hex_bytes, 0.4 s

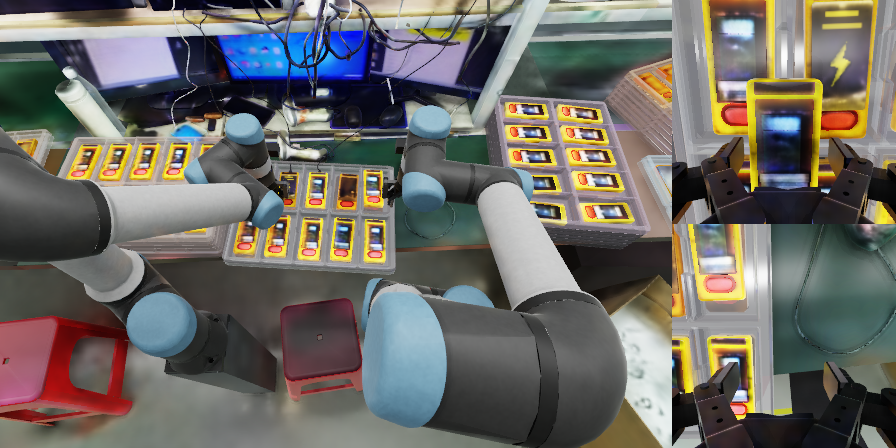R 179 786 487, 1 100 0, 100 -1 -7, 68. L -200 860 543, 0 100 0, 100 0 -7, 68. Camera 925, 0 88 48, 100 0 0

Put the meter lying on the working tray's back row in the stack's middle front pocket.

8008008008008008003318038037988008008007B5
